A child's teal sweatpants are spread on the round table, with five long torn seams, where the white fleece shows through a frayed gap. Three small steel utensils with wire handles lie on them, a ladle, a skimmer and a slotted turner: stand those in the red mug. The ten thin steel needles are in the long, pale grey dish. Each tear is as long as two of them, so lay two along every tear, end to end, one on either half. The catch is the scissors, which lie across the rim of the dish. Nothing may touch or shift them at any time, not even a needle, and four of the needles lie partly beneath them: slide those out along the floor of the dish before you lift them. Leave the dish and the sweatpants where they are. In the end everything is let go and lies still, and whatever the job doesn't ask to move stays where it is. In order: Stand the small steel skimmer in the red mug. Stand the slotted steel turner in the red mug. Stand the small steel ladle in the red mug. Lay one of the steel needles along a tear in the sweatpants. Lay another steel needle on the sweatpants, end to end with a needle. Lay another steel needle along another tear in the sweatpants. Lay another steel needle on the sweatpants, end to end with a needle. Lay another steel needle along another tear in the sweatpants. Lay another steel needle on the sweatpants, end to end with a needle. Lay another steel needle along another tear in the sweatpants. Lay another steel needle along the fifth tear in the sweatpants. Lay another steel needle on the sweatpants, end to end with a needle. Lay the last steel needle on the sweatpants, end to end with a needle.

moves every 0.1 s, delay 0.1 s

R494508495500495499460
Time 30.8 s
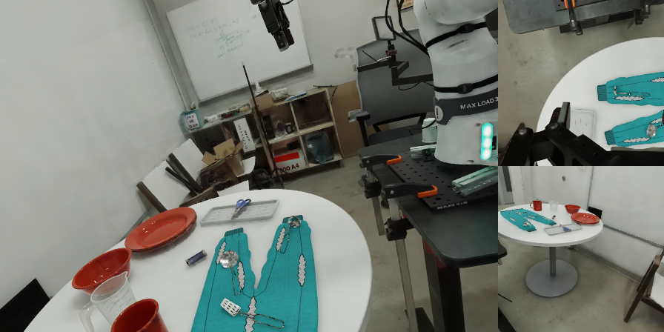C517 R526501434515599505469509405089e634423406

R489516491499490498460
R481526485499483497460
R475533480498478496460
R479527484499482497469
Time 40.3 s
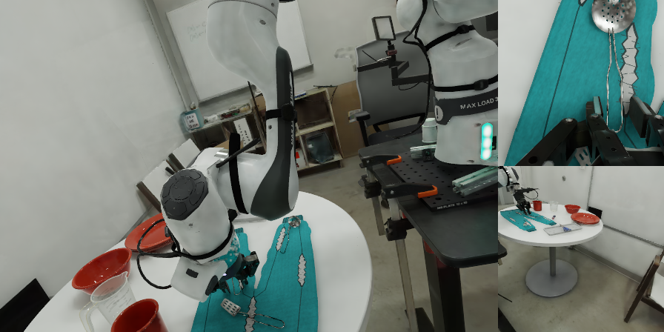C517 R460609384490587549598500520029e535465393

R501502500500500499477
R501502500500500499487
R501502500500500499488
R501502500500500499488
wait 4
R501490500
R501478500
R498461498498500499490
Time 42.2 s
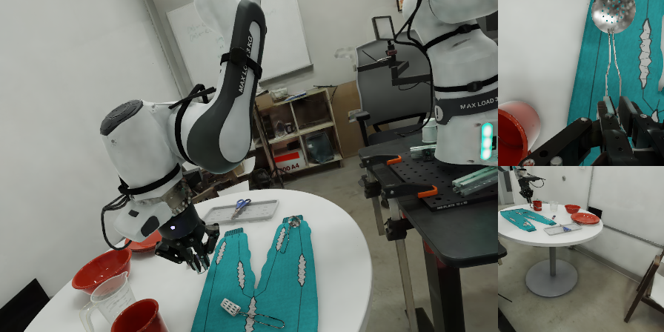C517 R448587378496597523600502510013e539455405

R480462473471504496490
R480462472471504496490
R478463471471504497490
R477464471470504498490
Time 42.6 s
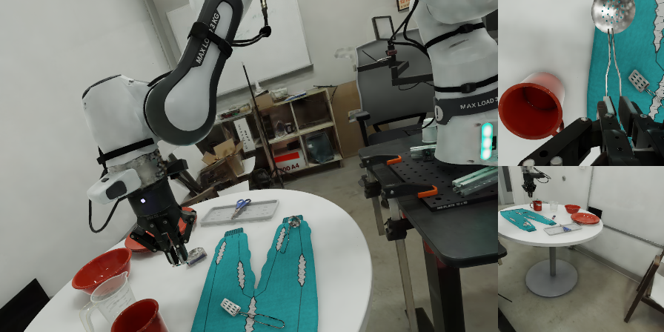C517 R441577373499600497600501502013e538455414

R476465470470503498490
R475464470470503499490
R474463470469503500490
R472465468469503501490
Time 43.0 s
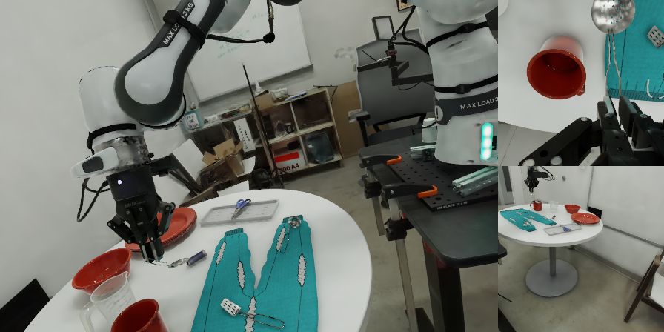C517 R433569366498596471600500495013e537458422

R470467467469503502490
R465472465473502502490
R462476463477501502490
R463491465484500502490
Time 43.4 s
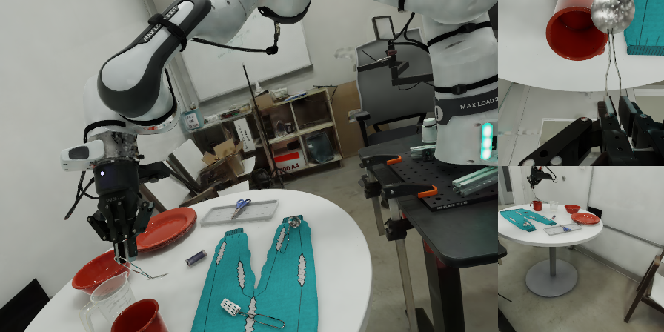C517 R424563360495586449599499488013e534466427

R467503467489498501490
R478516475492496501490
R486523483494496501490
R492527492496496501490
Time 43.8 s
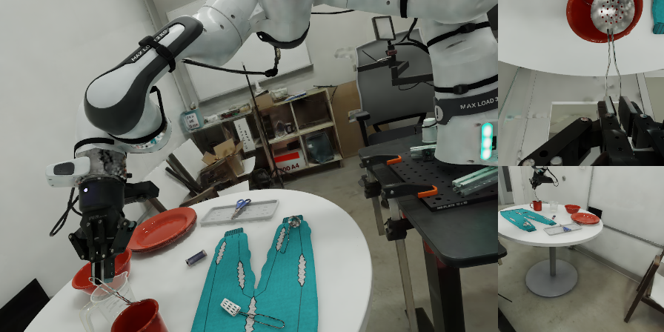C517 R416568353492581441599499486013e529477425

R495524498497496501490
R495514499498496502490
R495508497498496503490
R495503496499496503490
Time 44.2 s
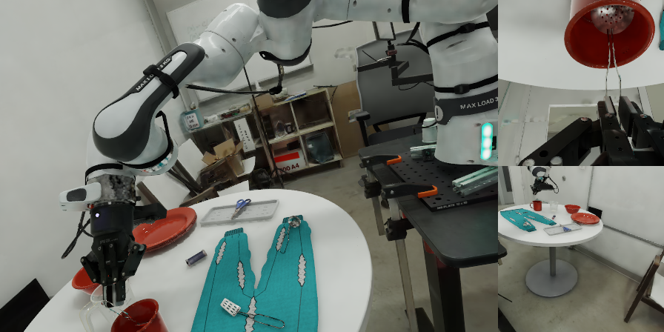C517 R416579354494580440599497486013e527486424

R495501495499496503490
R495500495499497503490
R495497495499497503490
R495497495499497503490
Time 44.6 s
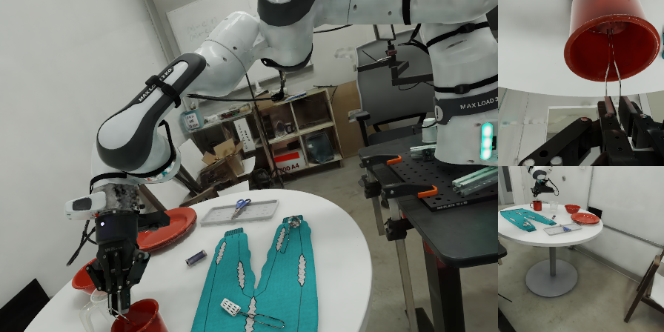C517 R415584354494579439599497486013e527489423

R495496495499497503490
R495496495499497503490
R495496495500497503490
R495493495500497504490
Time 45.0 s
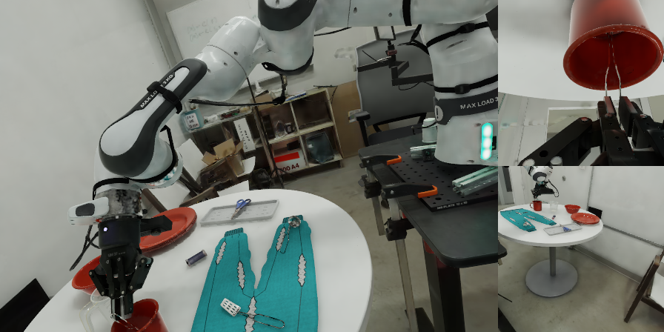C517 R415586354494579439599496486013e526491423

R496492496500496504490
R496491496500496503490
R497491497500496503490
R497491497500497503490
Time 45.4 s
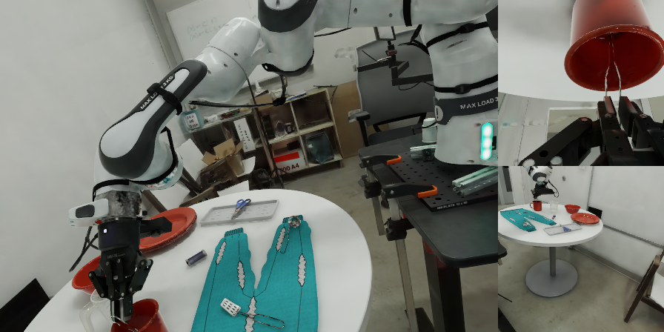C517 R415587354494579439599497486013e526492422

R497491497500497503490
R498491497499497502490
R498491497
R500493498
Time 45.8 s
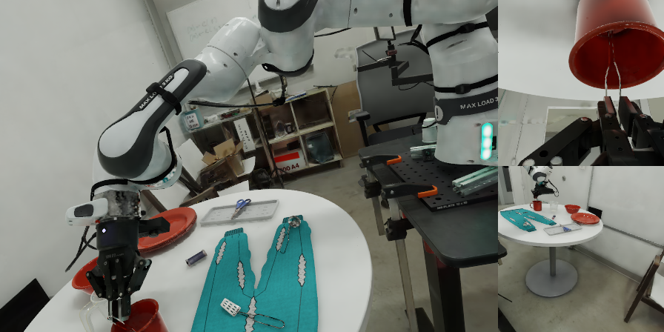C517 R414586354493579439599500488013e526492422

R502495499
R503496499
R503497500
R503498501
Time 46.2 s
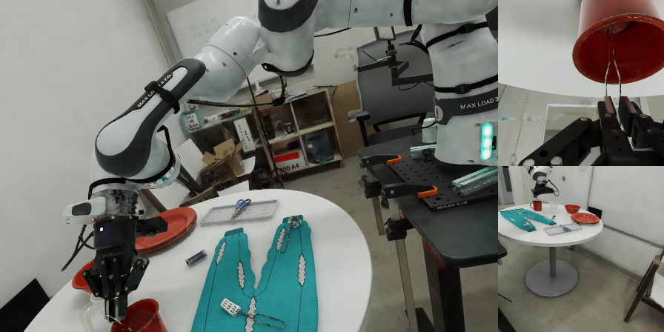C517 R414585353493579439599500489013e526492422

R502498501
R502499501
R501499501
hold
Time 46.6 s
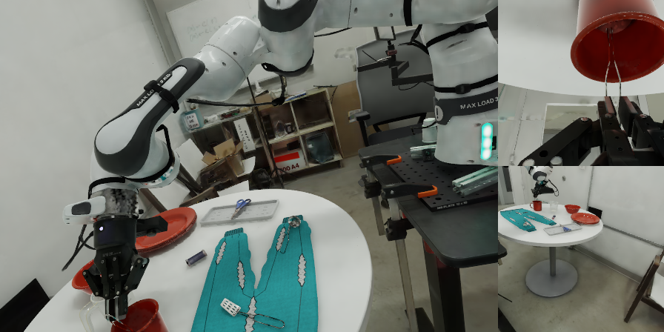C517 R414585353494578438599499489013e526492422

hold
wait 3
R501500500500500500523
R501500500500500500523
R501500500500500500523
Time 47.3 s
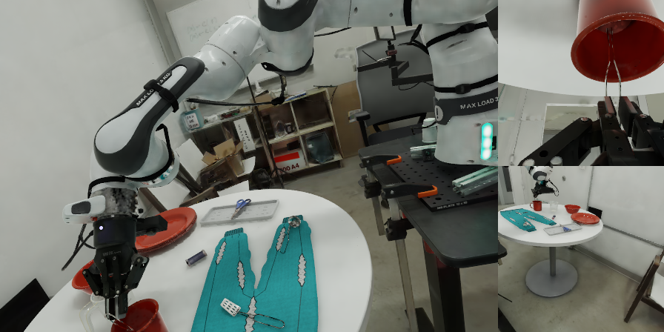C517 R414584353494579438599499489017e526491422

R501500500500500500514
R501500500500500500505
hold
hold
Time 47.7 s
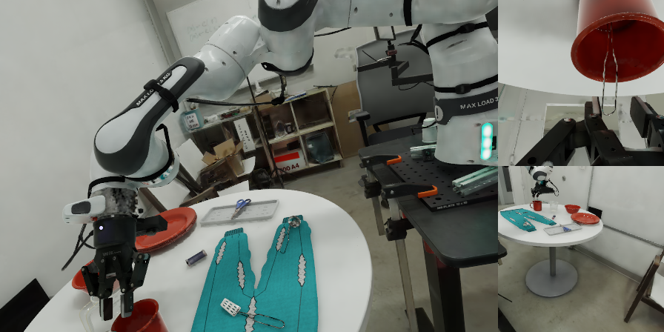C517 R414584353494579439599499490036e526491422

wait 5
R502490504
R503480506
R511471509502499500500
R519466510503497500500
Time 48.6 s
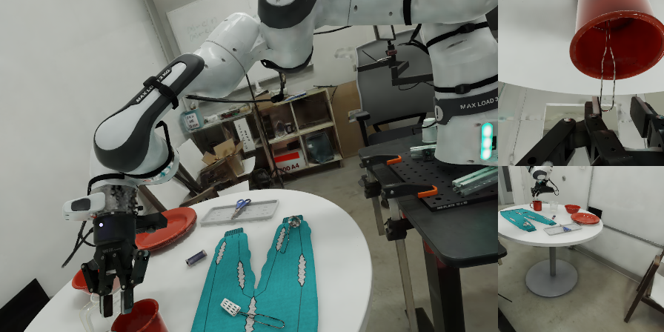C517 R415582354494579439599499490036e527489423

R530476507508491499500
R538488503512486499500
R543500501516482500500
R543508501519480501500
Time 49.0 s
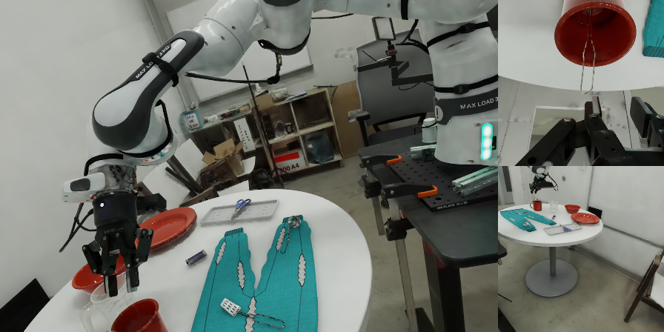C517 R421575356499582443600499498036e529479425

R542511501521479502500
R540511501521479503500
R539510500521478505500
R538508501520478506500
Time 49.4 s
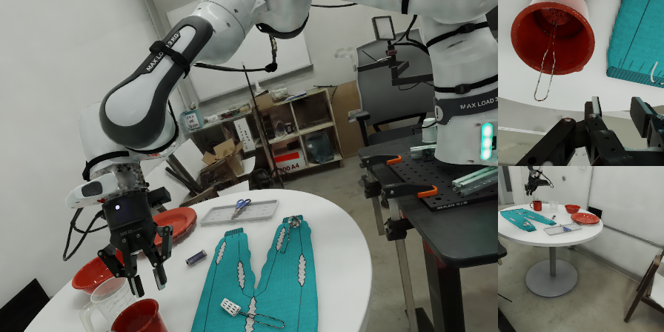C517 R434579356508591459599498516036e531471422

R538507501520478507500
R537507501519478508500
R535507500519478510500
R534507498518477512500
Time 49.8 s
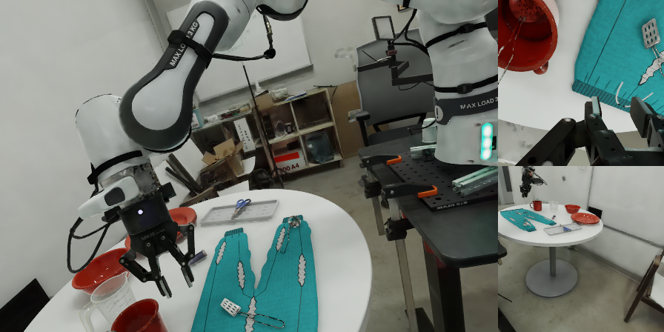C517 R446582357511597478593497536036e534463417

R534506496517477513500
R535506495516477513500
R535505494516478514500
R535504493515478514500
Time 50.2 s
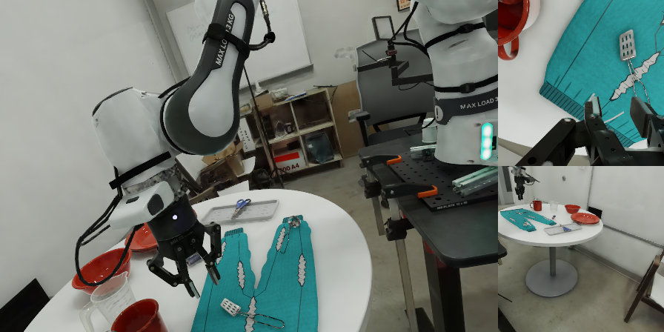C517 R457586358505600497584497555036e538456412

R535504491514478515500
R535503489513478516500
R535503487511478517500
R535503486510479516500
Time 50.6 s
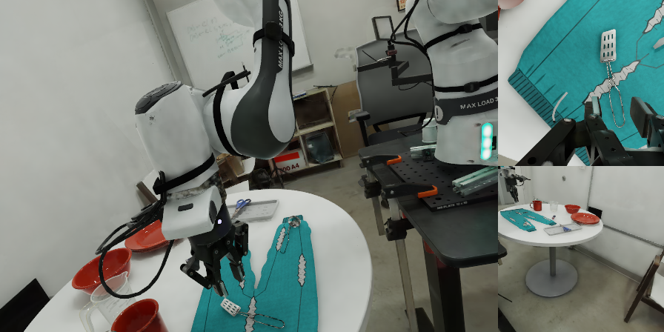C517 R467589359492599512571497570036e543449405

R526501485506484512500
R522504484504486510500
R516506483503488509500
R514510482502489509500
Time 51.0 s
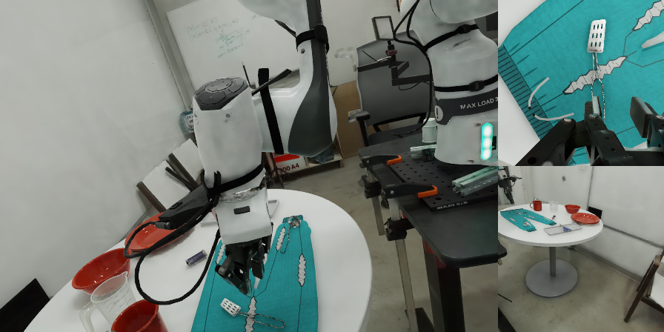C517 R475591360480596519560496580036e548444400

R512510480501490508500
R509511479499492506500
R505510478498494504500
R503510478497495503500
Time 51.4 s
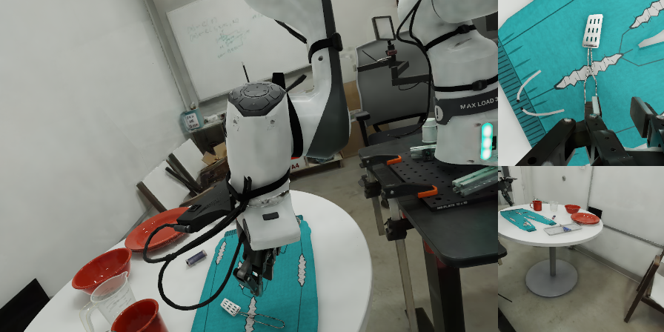C517 R479593361474594521556497583036e549444397

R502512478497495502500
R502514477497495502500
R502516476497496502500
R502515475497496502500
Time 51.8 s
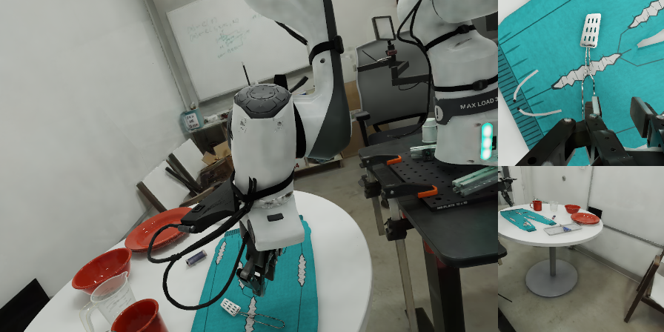C517 R479594362473594522556497583036e549444396

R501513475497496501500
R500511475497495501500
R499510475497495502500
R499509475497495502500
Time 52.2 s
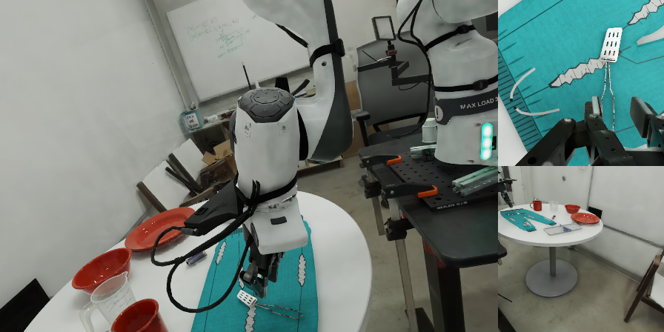C517 R480596362473594522556497583036e548445395

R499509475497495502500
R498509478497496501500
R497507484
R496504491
